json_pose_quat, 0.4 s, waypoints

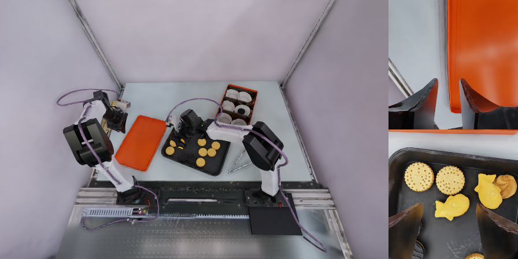R 286 117 76, 18 70 -69, 97 -26 0, 67. L 335 440 86, 24 -8 -97, -28 -96 1, 28. Camera -119 13 857, 51 3 -86, 1 -100 -3
{"right": {"position": [0.286, 0.117, 0.076], "rotation": [0.239, -0.729, -0.561, -0.310], "gripper": 0.067}, "left": {"position": [0.335, 0.440, 0.086], "rotation": [0.022, 0.982, -0.142, 0.126], "gripper": 0.028}}

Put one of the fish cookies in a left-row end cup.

{"right": {"position": [0.287, 0.117, 0.042], "rotation": [0.238, -0.727, -0.563, -0.312]}, "left": {"rotation": [0.020, 0.982, -0.142, 0.124], "gripper": 0.026}}
